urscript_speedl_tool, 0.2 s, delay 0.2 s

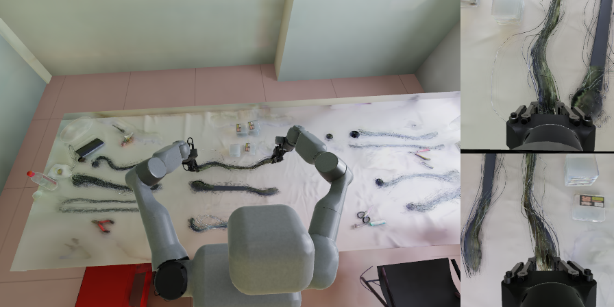R 222 1323 662, -28 96 0, -2 0 100, 28. L -233 1319 619, 17 97 14, 14 12 -98, 33. Camera 1393, -2 88 48, 100 2 0

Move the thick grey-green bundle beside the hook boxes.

speedl(in_tool([-0.014, 0.007, 0.041, -0.03, 0.00, 0.03]), a=5) # right
rq_move(255) # right
speedl(in_tool([-0.003, -0.019, 0.042, 0.03, -0.03, 0.03]), a=5) # left
rq_move(254) # left
